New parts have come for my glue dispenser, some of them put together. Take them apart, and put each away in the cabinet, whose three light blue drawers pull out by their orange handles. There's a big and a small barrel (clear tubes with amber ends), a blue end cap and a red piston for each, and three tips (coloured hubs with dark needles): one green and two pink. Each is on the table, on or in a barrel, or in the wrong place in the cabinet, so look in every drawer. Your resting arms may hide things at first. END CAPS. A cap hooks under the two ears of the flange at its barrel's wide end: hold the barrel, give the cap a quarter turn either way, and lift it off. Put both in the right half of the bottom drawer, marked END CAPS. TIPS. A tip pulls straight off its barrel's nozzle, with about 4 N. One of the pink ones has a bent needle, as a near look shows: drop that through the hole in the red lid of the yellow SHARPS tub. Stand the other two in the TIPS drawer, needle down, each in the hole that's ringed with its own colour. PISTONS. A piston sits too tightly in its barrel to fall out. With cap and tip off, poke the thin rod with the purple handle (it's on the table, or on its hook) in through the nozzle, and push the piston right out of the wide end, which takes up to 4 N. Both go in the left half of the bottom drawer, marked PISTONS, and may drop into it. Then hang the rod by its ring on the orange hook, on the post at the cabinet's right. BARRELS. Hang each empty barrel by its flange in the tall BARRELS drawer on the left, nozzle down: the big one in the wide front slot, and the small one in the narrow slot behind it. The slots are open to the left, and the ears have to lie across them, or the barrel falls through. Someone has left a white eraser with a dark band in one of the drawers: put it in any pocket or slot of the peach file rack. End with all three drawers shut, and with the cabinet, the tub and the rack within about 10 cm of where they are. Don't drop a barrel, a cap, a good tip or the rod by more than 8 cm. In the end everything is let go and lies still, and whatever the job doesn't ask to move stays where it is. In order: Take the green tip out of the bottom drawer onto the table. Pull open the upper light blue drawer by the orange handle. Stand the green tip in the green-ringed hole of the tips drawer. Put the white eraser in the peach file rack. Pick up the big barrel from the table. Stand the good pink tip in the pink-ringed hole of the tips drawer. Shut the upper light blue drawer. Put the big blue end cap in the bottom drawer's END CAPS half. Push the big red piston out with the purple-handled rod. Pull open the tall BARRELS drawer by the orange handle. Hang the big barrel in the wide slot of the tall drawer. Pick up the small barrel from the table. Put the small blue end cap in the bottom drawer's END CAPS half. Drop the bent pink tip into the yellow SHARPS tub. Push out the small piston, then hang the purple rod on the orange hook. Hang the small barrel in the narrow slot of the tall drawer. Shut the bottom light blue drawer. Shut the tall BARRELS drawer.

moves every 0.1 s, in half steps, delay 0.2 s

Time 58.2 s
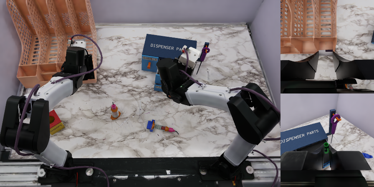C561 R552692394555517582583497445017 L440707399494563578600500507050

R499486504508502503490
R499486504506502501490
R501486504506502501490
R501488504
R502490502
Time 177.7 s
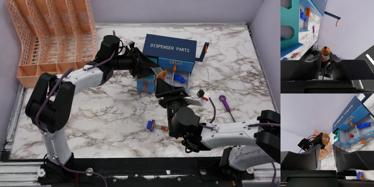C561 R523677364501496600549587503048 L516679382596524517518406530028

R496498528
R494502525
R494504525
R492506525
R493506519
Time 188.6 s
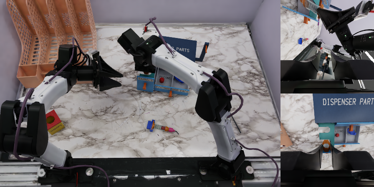C561 R508696395515579559598496480028 L482677369596524517518407531039

R498514502500500502514
R500516500500500502507
R500514500500500500506
R502514500
R502510498
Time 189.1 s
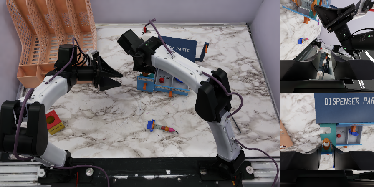C561 R507697395514579560598498481036 L482677369596524517518407531039

R500506500
hold
R500494498
R501486496
R501466492
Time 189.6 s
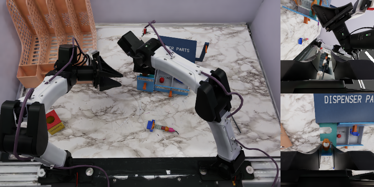C561 R507699395514579560598497481035 L482677369596524517518407531039

R500448488
R498436486
R496434485
R501458484
R502478484
R502492486
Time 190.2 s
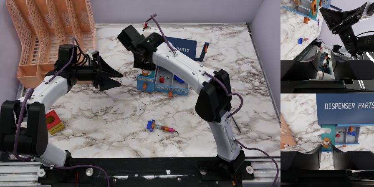C561 R507691395513578561598499481035 L482677369596524517518407531039

R500494490
R497492491
R495492493
R495492495
R494494497
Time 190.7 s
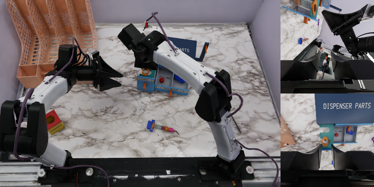C561 R508690394514579560598497481035 L482677369596524517518407531039

R495498495
R498502498
hold
hold
R502500502
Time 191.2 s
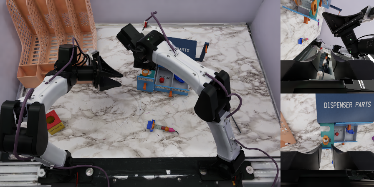C561 R507689393514579559598497481035 L482677369596524517518407531039

R502500502
R502500502
R502500502
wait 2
R516500502 L496504489506504501506
R530500503 L491508478510508504506
R558500503 L484516457519518507505
R581488501 L477522438529526509500
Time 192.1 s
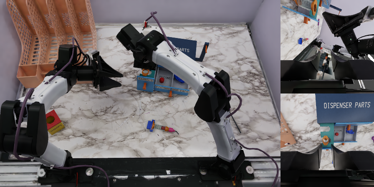C561 R508690393515579559598497480035 L482677369596524517519407530042

R574464508507500507500 L483512441527526506500
R559448513510498514500 L486508433534532505500
R537454510510496514500 L489506427540538504500
R522474501504494511500 L492508424546542505500
R510484498501492508500 L496512422546544505500
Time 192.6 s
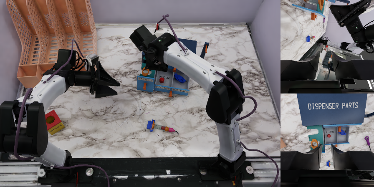C561 R520692394519579558597493478035 L479683362595531510529406518044

R504484499501494508500 L505518428546546505500
R502482498501494508500 L513520433543546507500
R503482496501494508500 L522522439545546507500
R503482496501496508500 L525528445543544509500
R503482496501496508500 L524532453543542511500
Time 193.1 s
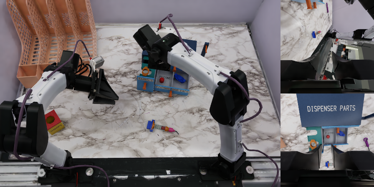C561 R522691394518579559598494479035 L479686351593536496535407487044

R500482498501498506500 L525532459545542513500
R498492498 L526532464545540513500
L528532466545540513500
R498508500 L527534468545540513500
R500506500 L529534472546540513500
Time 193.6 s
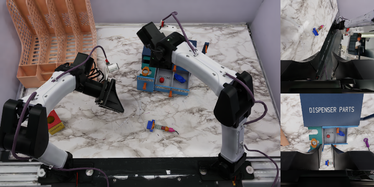C561 R522688393514579560598498481035 L484691343588545483534417457044

R500506500 L530532476546538513500
R500506500 L531530481549538512500
R500506500 L533528483549538510500
R500506500 L535528485551538510500
R500506500 L536526489551538510500
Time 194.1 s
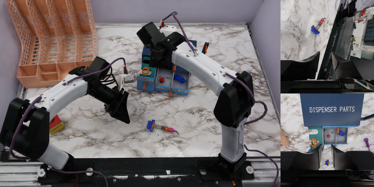C561 R522688393513579560598498481035 L490698336578557474528432432044

R500506500 L538526492551538510500
R500506500 L541526496551538510500
R500506500 L545528499549538510500
R500506500 L550532504549538510500
R500506500 L556532507547538509500
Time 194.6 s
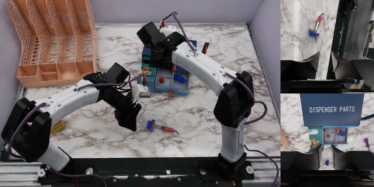C561 R522688393513579560598498481035 L497703331567570473513454412044

R500506500 L561530514547536509500
R500504500 L564526518545536509500
R500504500 L567524525543534507500
L563522526540530506500
L547516524532522505500
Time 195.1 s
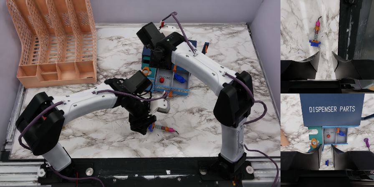C561 R522689393514579560598497481035 L507709330555580477495476403044

L539512520528520504500
L536508518524518502500
L536506516520516501500
L531506511518516503500
L527506508514514502500
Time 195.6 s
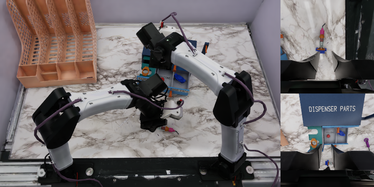C561 R522689393514579559598497481035 L516713334550585483484490402044

L519502505512512500500
L516504502510510502500
L516504502510510502500
L522504503510512502500
L520504501510512502500
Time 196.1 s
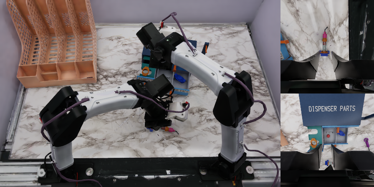C561 R522689393514579559598497481035 L519714336548587486480496402044

L512502500508510501500
L507502497506508501500
L505500497504506501500
L503500496504506501500
L503500494504506501500
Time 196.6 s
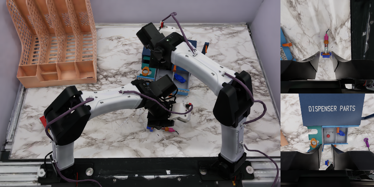C561 R522689393514579559598497481035 L522714337547587488477499403044

L503500494502506500500
L503500496
hold
hold
L496502497
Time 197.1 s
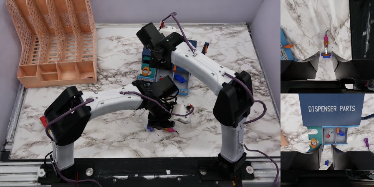C561 R522689393514579559598497481035 L522714336547587488475500403044

L496502497
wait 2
L500510498
L502518498
L502532498
L504540499
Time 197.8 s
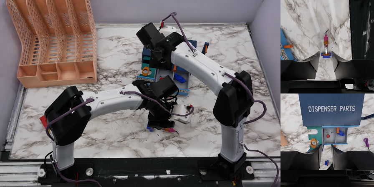C561 R522689393514579559598497481035 L522714336547588488474500403044

L505544497
L503544494
L503540494
L503536494
L501534496
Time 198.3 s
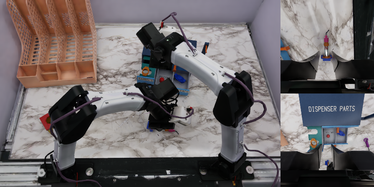C561 R522689393514579559598497481035 L523719336546588487474500403044

L499530496
L499530494
L499528494
L497524493
L495522493
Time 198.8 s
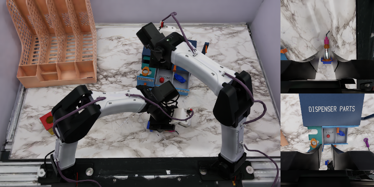C561 R522689393514579559598497481035 L524723337547587488474500403044

L495518495
L495516495
L493516493
L493516493
L495514493
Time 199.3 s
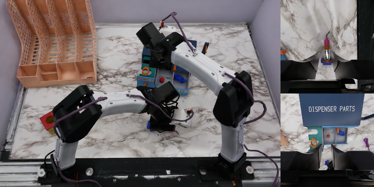C561 R522689393514579559598497481035 L524724337547587488474501404044

L496508497
hold
hold
hold
hold
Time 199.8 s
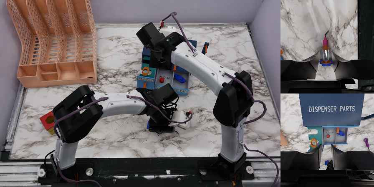C561 R522689393514579559598497481035 L524726336547587487474500404044

L498500500502498502460
L498500500502498502460
L500500500502498500467
L500500500500500500480
L500500500500500500480
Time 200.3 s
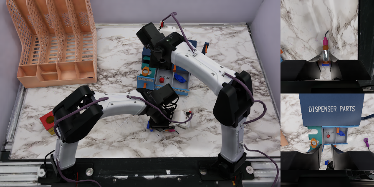C561 R522689393514579559598497481035 L523726336547588488475500403020

L498500500500500500480
L498492500
L498484500
L494460499
L492436501
L490424500
L491414505
L501418508505502493490
L506430511506502491490
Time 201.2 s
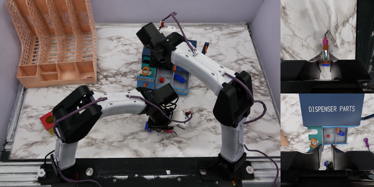C561 R522689393514579559598497481035 L521724335543589486475497403020

L508442511506502491490
L508450511506500491490
L510450512506502491490
L514450514506502489490
L514454512506502489490
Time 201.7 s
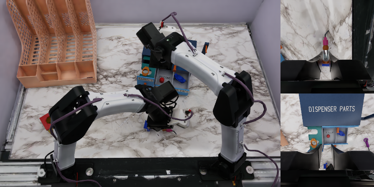C561 R522689393514579559598497481035 L520721334542590486475496403020

L511466508506502491490
L503484505
hold
L498508500
L498508500
